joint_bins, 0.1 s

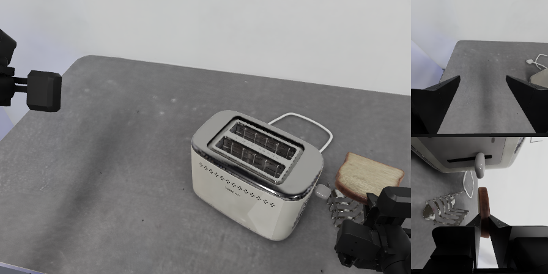R joints -12 72 10 50 -19 -92, 338 -323 126, 97 12 -19, 19 -1 98, 7. L joints 1 71 79 -48 -1 0, 352 317 282, 77 3 -64, 3 -100 -1, 86. Camera -31 -80 630, 68 13 -72, 19 -98 0

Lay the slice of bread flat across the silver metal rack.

128 135 125 138 127 128 0 128 128 128 128 128 128 255
